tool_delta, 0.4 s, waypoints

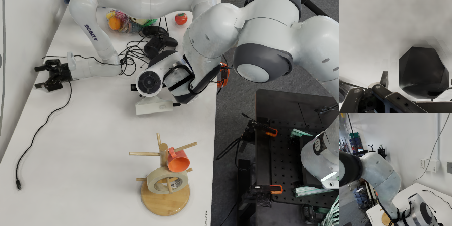R -80 1038 773, -6 82 57, -99 2 -13, 87. Camera 1066, 0 85 53, 100 0 0

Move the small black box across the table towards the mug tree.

R504504504497503500460
